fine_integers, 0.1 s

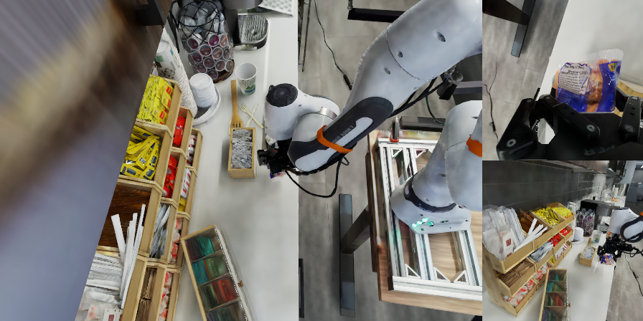R 423 -70 83, 0 0 -100, 93 37 1, 81. Camera 393 352 932, 17 -44 -88, -98 -14 -12
42291,-7049,8272,17604,26009,87,8089

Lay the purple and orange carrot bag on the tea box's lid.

42574,-7079,8379,17647,25973,73,4090
